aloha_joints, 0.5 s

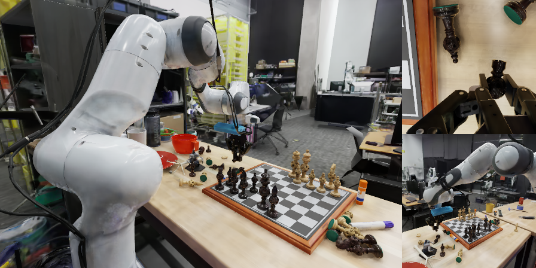R joints 20 31 -3 -96 2 130 13, 656 206 38, 3 0 -100, -5 100 0, 26. Camera -99 -388 398, 64 72 -25, 75 -66 0
[0.355, 0.538, -0.055, -1.673, 0.035, 2.268, 0.234, 0.30]

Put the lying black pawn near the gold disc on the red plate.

[0.352, 0.511, -0.053, -1.684, 0.039, 2.228, 0.229, 0.00]
